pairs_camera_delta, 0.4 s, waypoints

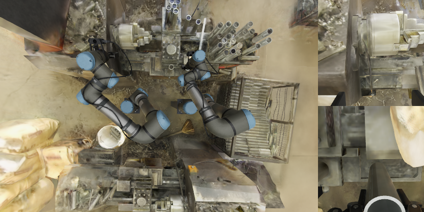R 259 -342 1067, -1 -5 100, 100 1 1, 45. L -333 -356 782, 0 -52 85, 100 2 2, 88. Camera 2145, 1 6 -100

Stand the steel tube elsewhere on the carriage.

R: position x=+0 y=+0 z=+9 rotation rx=+0.1 ry=+0.0 rz=+0.0 grip=+39
